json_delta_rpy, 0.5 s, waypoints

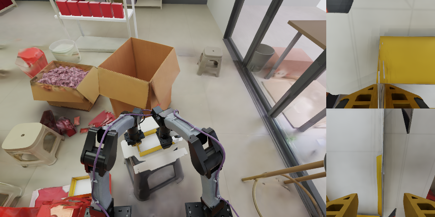R 328 -35 568, -1 5 -100, -94 -34 0, 43. L 346 122 523, -6 -1 -100, 34 -94 -1, 3. Camera -65 -1 1345, 63 -4 -77, -5 -100 2

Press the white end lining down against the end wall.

{"right": {"position": {"x": 7.0, "y": -41.6, "z": 65.2}, "rotation": {"roll": -1.9, "pitch": -4.4, "yaw": 13.1}, "grip": 0.00}, "left": {"position": {"x": -1.8, "y": -3.9, "z": 8.4}, "rotation": {"roll": 0.6, "pitch": 1.7, "yaw": -2.6}, "grip": 0.00}}
